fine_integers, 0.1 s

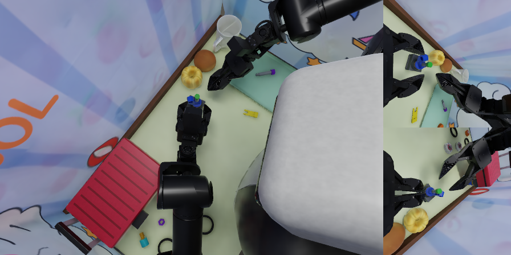R 319 -202 121, 30 66 -69, 90 -43 -1, 0. L 325 -117 132, 37 -74 -56, -90 -44 -2, 54. Camera 200 85 871, 12 -17 -98, -82 -58 0
31864,-20207,12061,-21566,-13550,-9137,0,32451,-11712,13181,20394,-12852,11014,5395

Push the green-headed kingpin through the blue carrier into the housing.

32568,-17670,13776,-22306,-13388,-8930,0,31481,-11013,11571,20879,-12060,11554,6473
